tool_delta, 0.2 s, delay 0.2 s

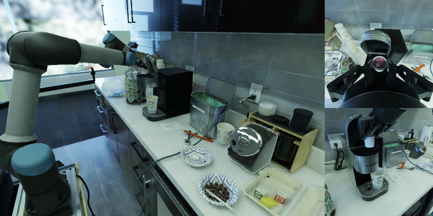R -129 231 1210, 64 64 43, 56 -1 -83, 47. Camera 599, 0 41 91, 100 0 0

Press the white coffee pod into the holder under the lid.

R502499536500499500483
